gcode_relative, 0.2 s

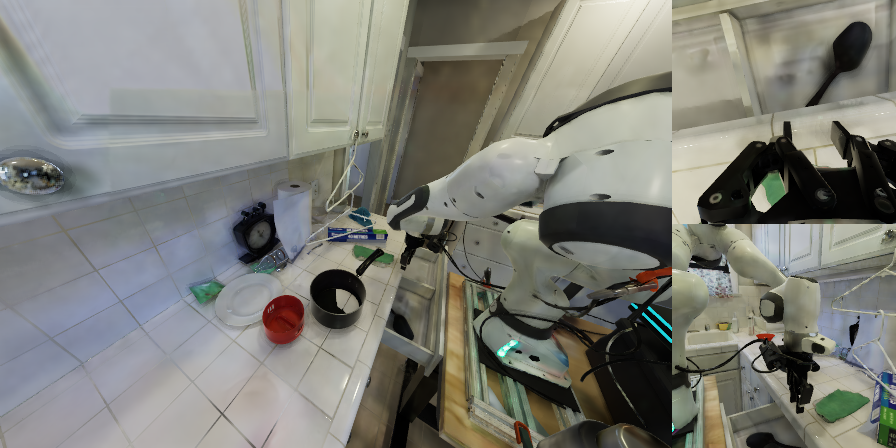R 324 -134 39, -3 0 -100, 16 99 0, 46. Camera 321 561 584, 39 -76 -51, -87 -49 7

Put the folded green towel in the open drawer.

G91 G1 X23.4 Y-9.9 Z3.4 A-0.3 B-0.7 C3.0 S45.9
